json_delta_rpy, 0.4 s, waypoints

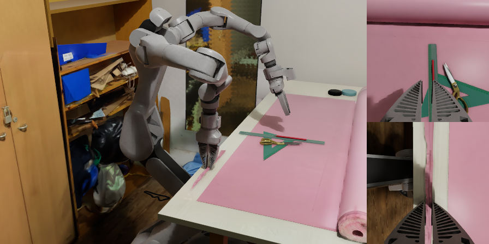R 101 -128 17, 0 3 -100, 99 -17 -1, 14. L 408 311 138, 39 -4 -92, -11 -99 0, 23. Base. Camera 389 -1768 820, -22 91 -34, 97 24 0

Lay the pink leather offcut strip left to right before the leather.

{"right": {"position": {"x": 3.7, "y": 0.1, "z": 0.0}, "rotation": {"roll": -0.1, "pitch": -0.2, "yaw": -0.1}, "grip": 0.30}, "left": {"position": {"x": 0.0, "y": 0.1, "z": 0.0}, "grip": 0.20}}
